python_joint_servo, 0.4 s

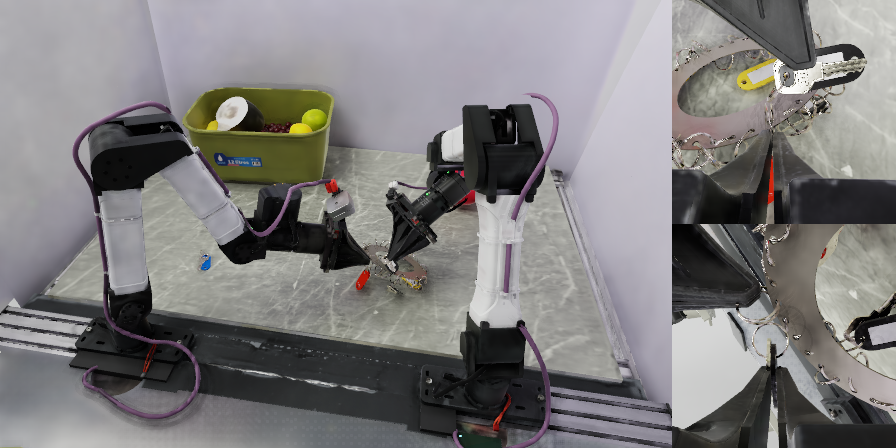R joints 12 116 78 -79 -51 -25, 218 -135 102, -45 69 -57, 19 -55 -81, 4. L joints -55 101 32 56 18 3, 208 -81 94, 28 -94 -21, -96 -29 1, 2. Camera -452 -143 705, 77 14 -62, 17 -98 0
right.servo_j([0.210, 2.029, 1.365, -1.377, -0.883, -0.439])
right.gripper.move(0.004)
left.servo_j([-0.961, 1.766, 0.560, 0.976, 0.307, 0.059])
left.gripper.move(0.002)

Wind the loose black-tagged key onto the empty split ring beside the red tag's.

right.servo_j([0.213, 2.014, 1.339, -1.355, -0.888, -0.424])
right.gripper.move(0.000)
left.servo_j([-0.961, 1.770, 0.560, 0.980, 0.307, 0.059])
left.gripper.move(0.000)
